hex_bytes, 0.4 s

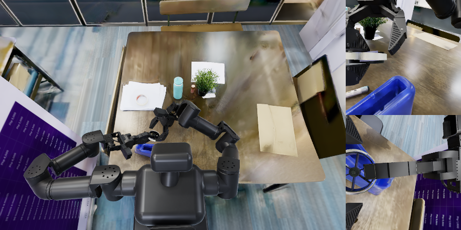R -111 1100 422, -57 70 -43, -42 20 88, 101. L -130 1090 411, 81 44 39, -29 87 -40, 21. Camera 1255, 1 89 46, 100 -1 0

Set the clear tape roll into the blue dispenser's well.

85080A71C80880380312280B8187F07617E5775ECC
